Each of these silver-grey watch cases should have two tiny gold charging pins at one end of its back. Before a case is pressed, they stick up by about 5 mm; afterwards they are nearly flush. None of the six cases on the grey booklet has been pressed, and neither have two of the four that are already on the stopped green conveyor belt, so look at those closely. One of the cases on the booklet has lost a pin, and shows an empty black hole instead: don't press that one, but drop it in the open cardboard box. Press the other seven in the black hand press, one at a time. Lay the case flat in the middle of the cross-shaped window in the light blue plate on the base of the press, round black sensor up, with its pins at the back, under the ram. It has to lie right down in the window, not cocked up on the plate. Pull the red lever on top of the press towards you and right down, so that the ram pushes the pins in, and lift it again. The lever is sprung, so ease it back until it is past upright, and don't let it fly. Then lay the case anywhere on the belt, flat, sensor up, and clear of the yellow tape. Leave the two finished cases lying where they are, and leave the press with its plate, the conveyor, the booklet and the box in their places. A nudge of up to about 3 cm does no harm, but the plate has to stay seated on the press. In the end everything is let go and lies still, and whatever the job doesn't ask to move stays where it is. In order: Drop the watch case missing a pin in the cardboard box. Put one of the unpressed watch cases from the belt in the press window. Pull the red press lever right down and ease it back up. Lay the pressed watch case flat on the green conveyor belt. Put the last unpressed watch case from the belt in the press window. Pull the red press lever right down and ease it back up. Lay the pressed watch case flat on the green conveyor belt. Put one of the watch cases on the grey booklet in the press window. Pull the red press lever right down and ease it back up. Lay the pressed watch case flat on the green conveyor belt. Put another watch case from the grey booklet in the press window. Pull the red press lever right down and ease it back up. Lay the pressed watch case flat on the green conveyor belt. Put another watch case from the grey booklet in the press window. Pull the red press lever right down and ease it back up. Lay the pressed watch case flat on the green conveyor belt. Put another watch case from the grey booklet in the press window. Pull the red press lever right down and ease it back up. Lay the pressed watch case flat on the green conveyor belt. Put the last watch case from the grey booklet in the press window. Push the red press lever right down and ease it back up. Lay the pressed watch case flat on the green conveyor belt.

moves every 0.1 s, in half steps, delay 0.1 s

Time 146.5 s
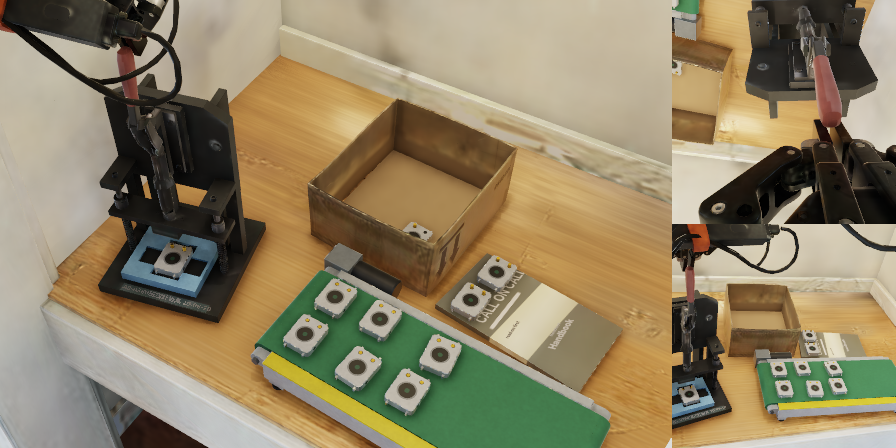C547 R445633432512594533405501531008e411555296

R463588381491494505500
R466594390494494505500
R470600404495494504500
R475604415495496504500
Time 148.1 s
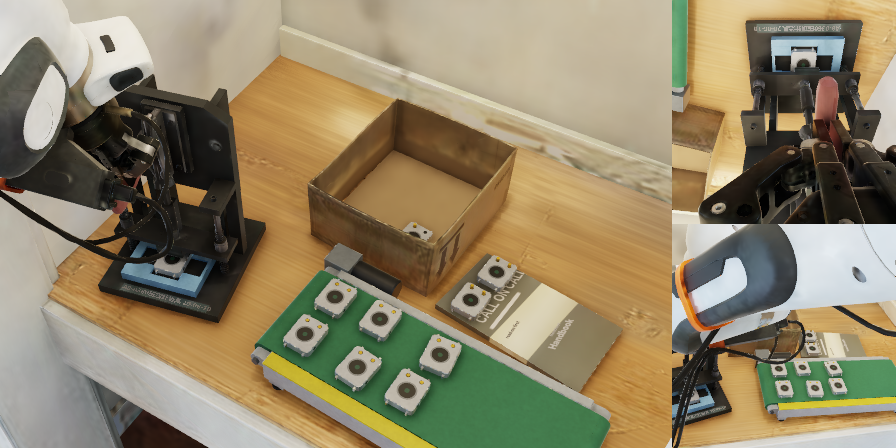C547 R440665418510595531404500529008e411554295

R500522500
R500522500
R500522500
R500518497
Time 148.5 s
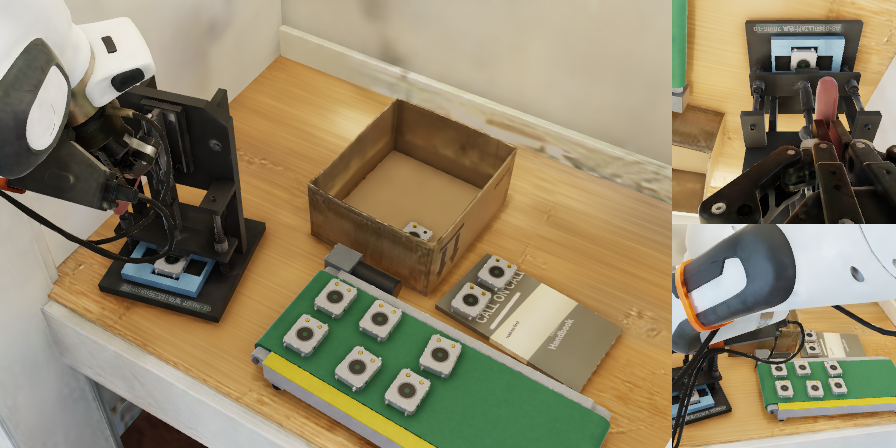C547 R441666419510595531404500529008e411554295

R500516497
R498516496
R498516496
R498516496
R498516496
R498516496
R498516496
R498516496
R498516496
R498516496
R497500485
R492486474
R488460460
R484434445
R487402457
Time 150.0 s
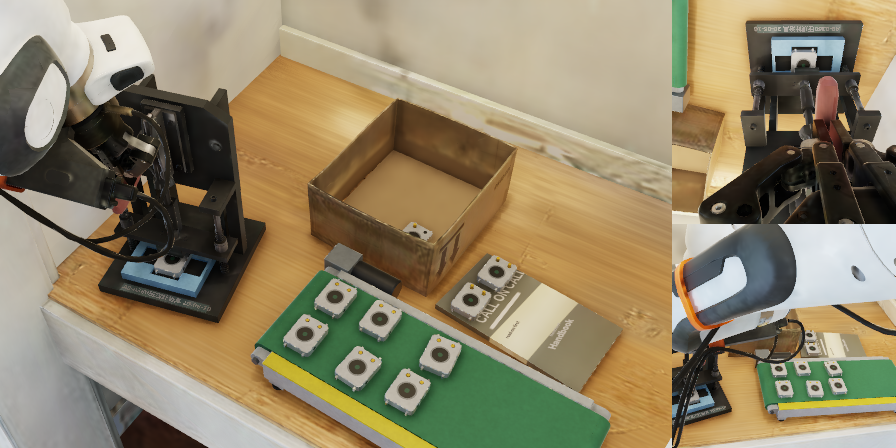C547 R440663418510595530404501529008e410554293

R492378471
R500374503
R508382529496498505500
R515408552494496505500
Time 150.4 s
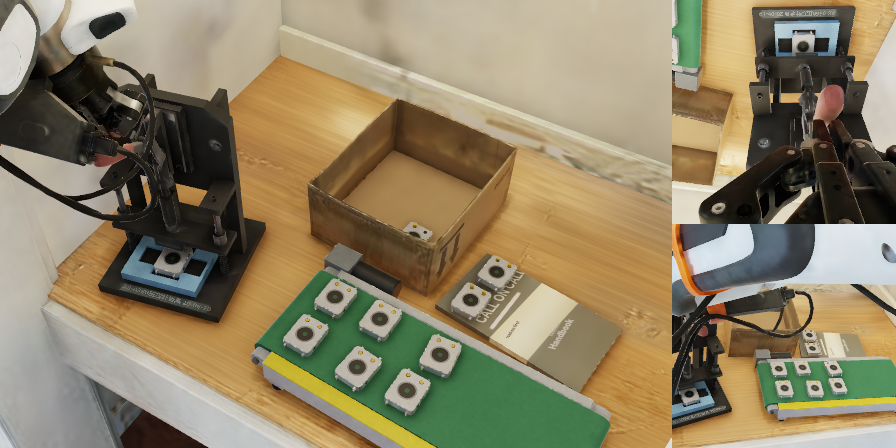C547 R441647419512594532405502530008e407553288

R519428567492496507500
R524452584491496505500
R529462598491494505500
R529478600492496504500
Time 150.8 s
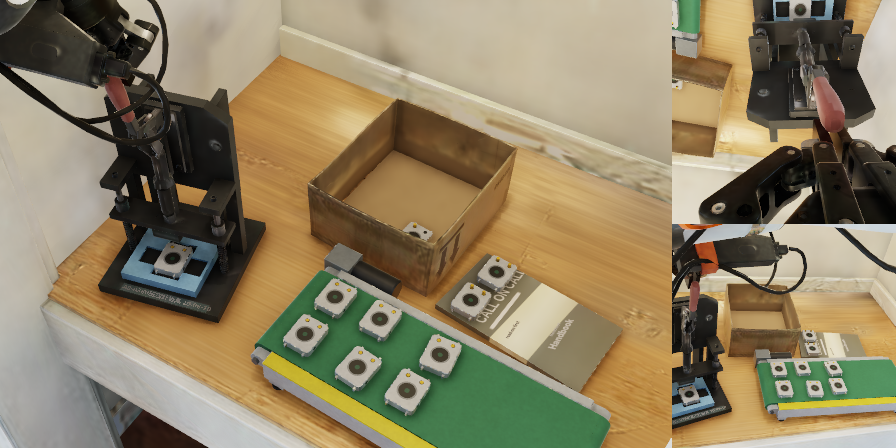C547 R444635430511594533405500531008e410554294

R529488600490496503500
R527500586490498503500
R522504573490498503500
R515506552492498501500
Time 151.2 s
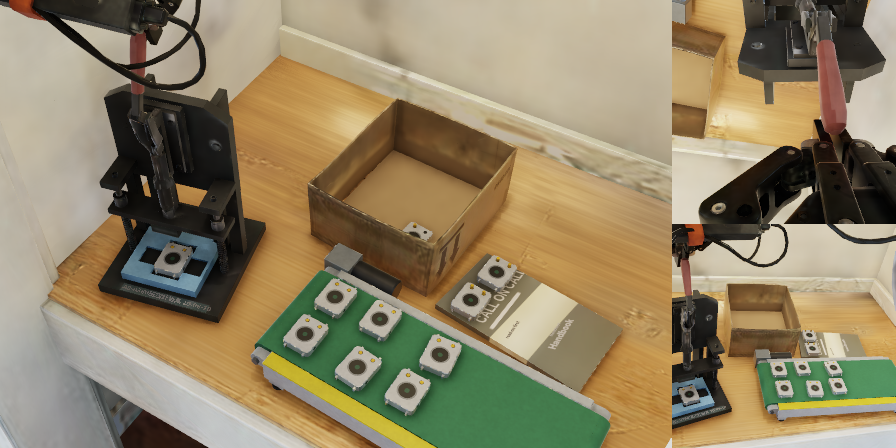C547 R449635445509594533404499529008e418559307

R510504536492498501500
R505492514493500500540
R500482497491500498540
R491472475491500498540
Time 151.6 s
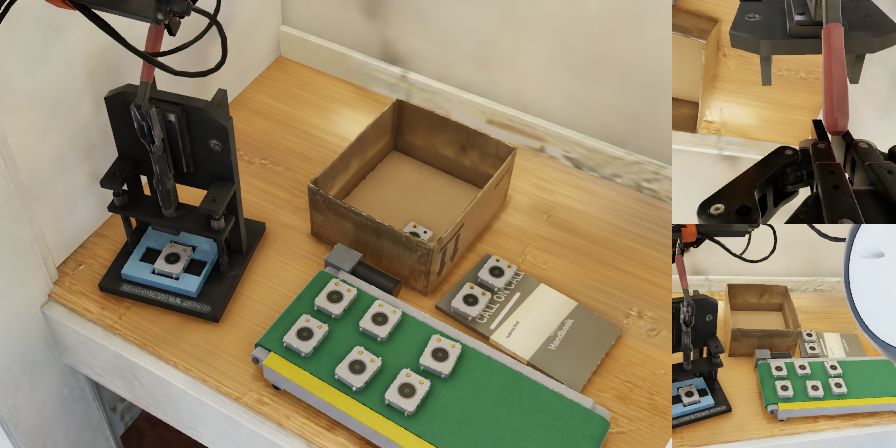C547 R451638453508594533404498529015e422564314

R485466461493498500540
R476476436496498499540
R467492412496498499540
R453520368496498499534
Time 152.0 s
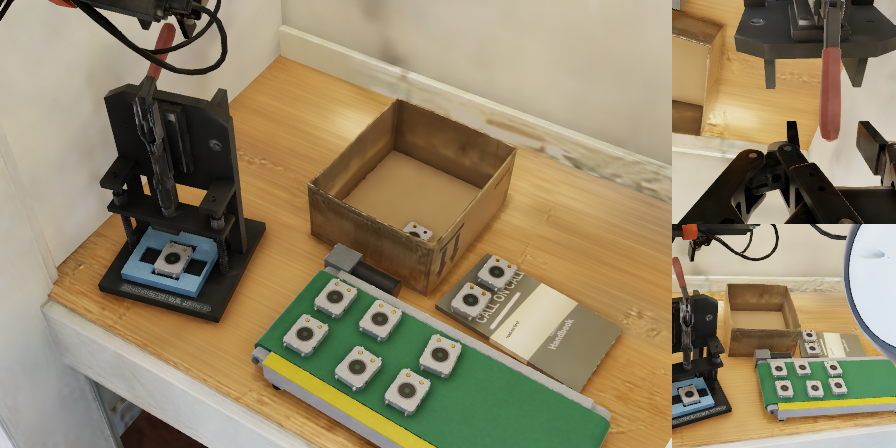C547 R451638451509595530404500530052e421563313

R442538339499498502525
R439570337502498501516
R443592341502498501506
R456624373
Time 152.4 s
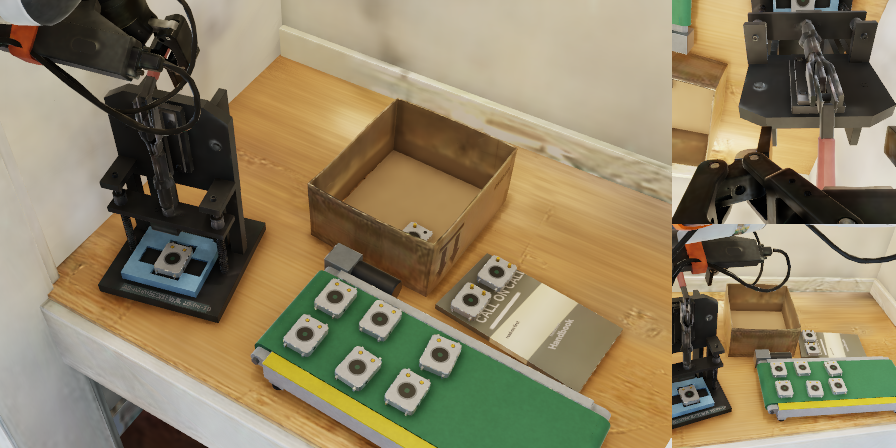C547 R445649433510595528405501530082e416557303

R469646406
R482660441
R493668467
R500664493
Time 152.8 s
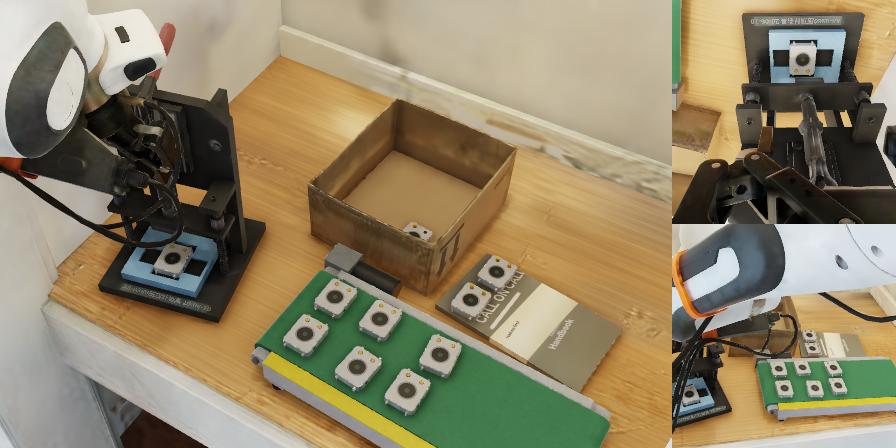C547 R441670422509596528404500529081e415557302

R505658509
R508642526
R510626540
R509598547
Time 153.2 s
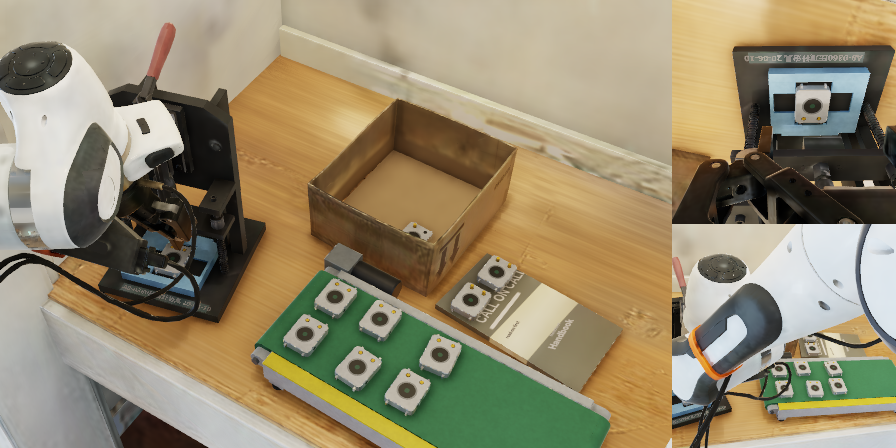C547 R442696421508596528404499529081e423564314

R511576551
R512554544
R512538537
R509524527
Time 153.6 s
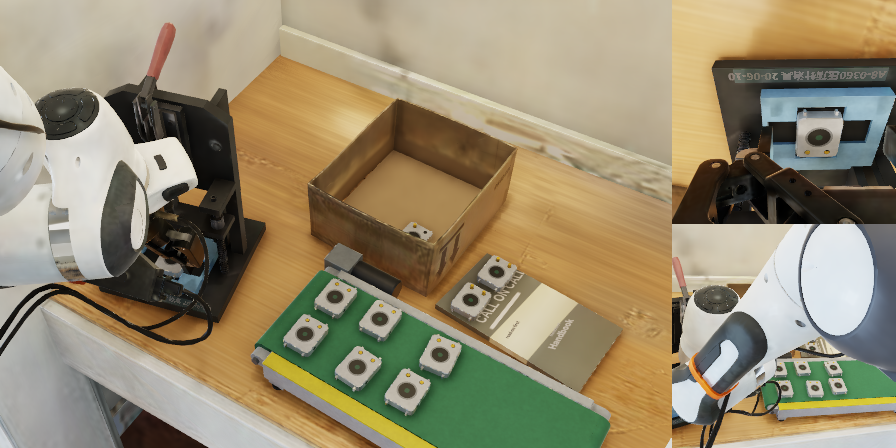C547 R442711425507596528404499529081e427572325

R509514522
R507502518
R506492515
R506486515
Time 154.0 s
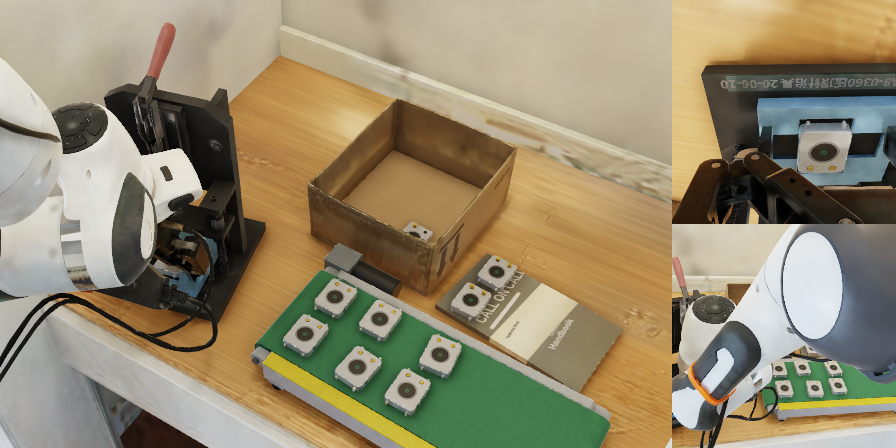C547 R443716427507596528404498529081e427576329

R506482512
R506482512
R504484508
R502486504
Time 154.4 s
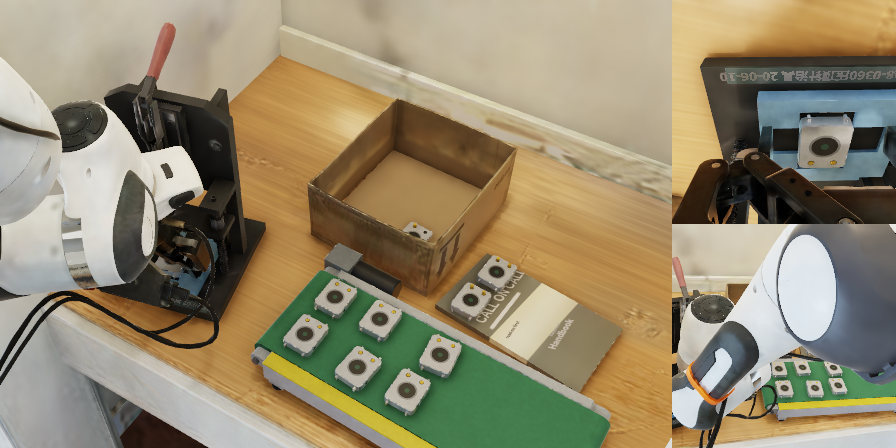C547 R443715428508595529404499529081e427576329

R501490498
R501492496
R502494494
R500496493
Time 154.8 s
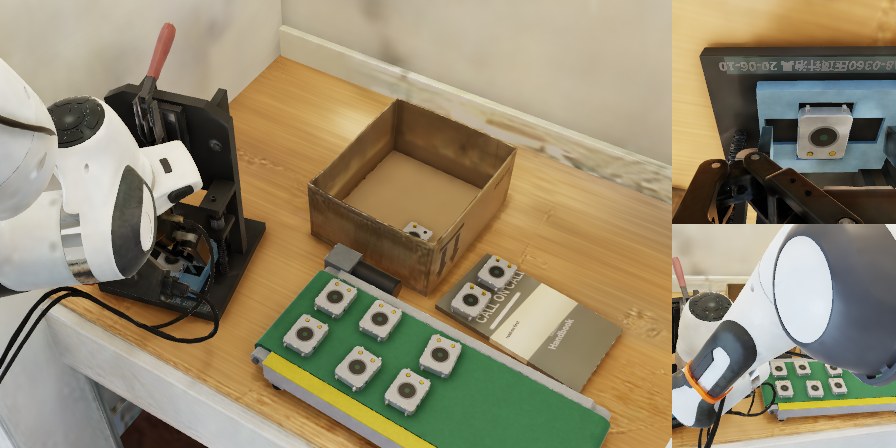C547 R444714429509595530404500529081e426576329

R499498492
R499500492
R497502490
R499502492
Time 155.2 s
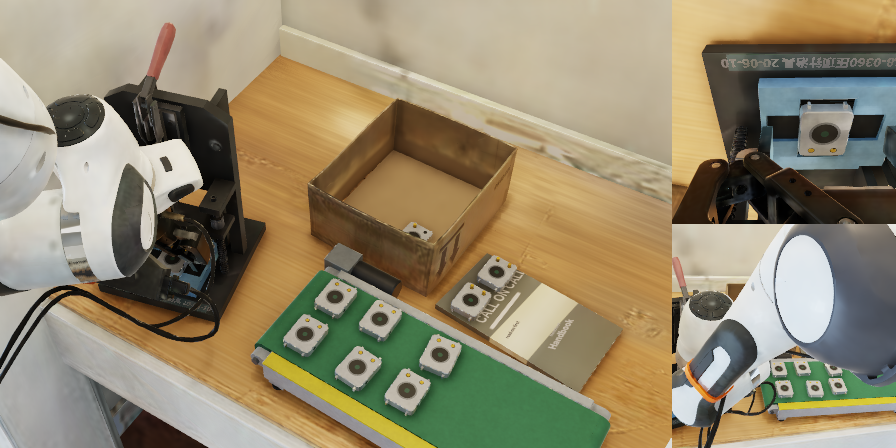C547 R444713429509595530404500529081e426576329

R498500493
hold
hold
hold
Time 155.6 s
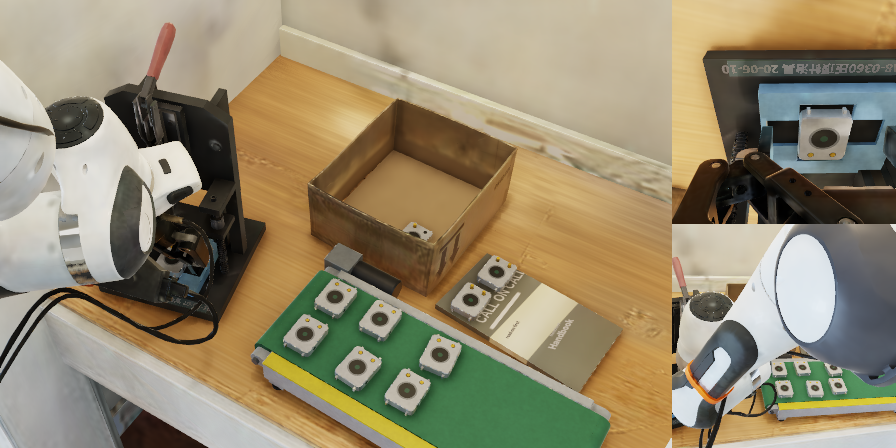C547 R443714429509595529404500529081e426576329

hold
hold
hold
R504512505500500500480
R505524509500500500480
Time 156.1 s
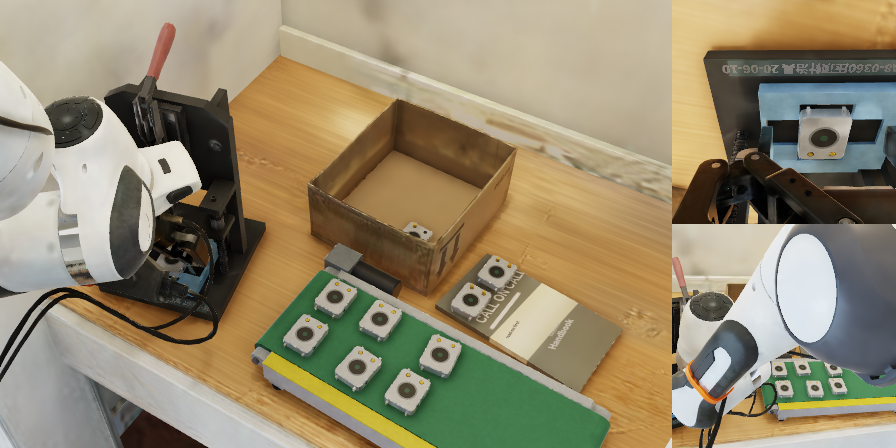C547 R443713428509595529404500529080e426575328

R504524511500500500460
R504524511500500500460
R503516512500500500461
R502510514503500500471
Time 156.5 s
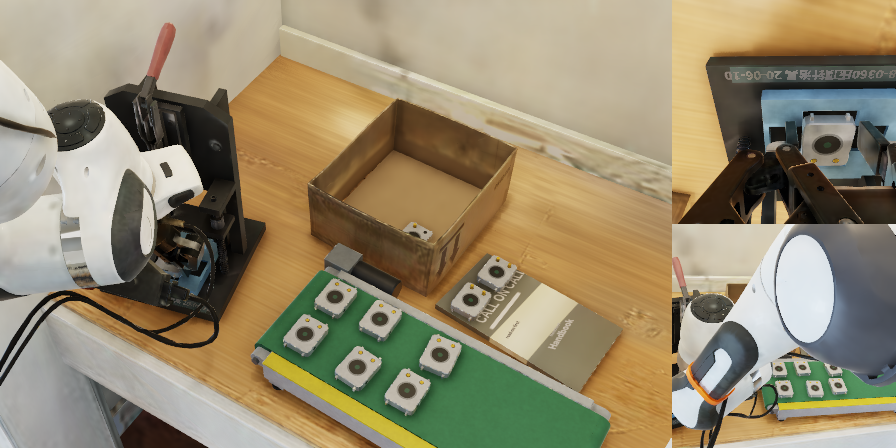C547 R444715428509595529404500529040e426576329

R503506512503500500480
R505504509503500500482
R502492507503500500482
R502482504503498500483
R502468484
R503454467
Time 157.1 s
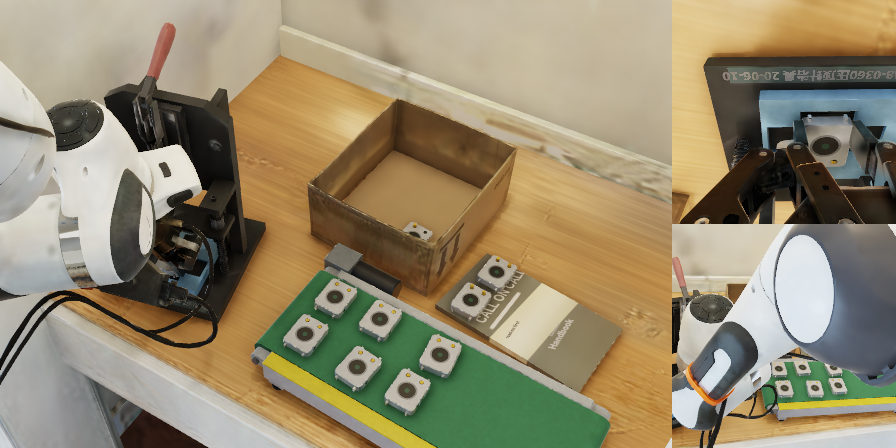C547 R444714428509595529404500529037e426574327

R510442437500500500490
R517434415
R553434405500506500490
R584436401500510500490
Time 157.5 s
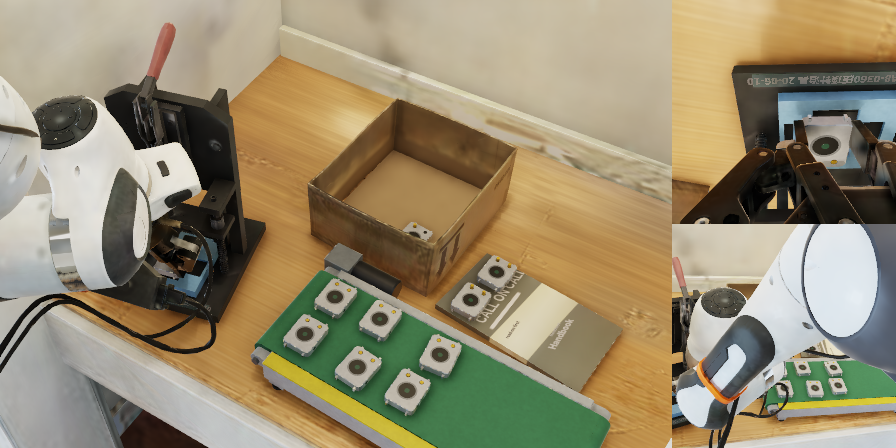C547 R446707421510595529405500531037e426570321

R616444405500514500490
R632452407500516503490
R639464410500514503490
R640474413500512503490
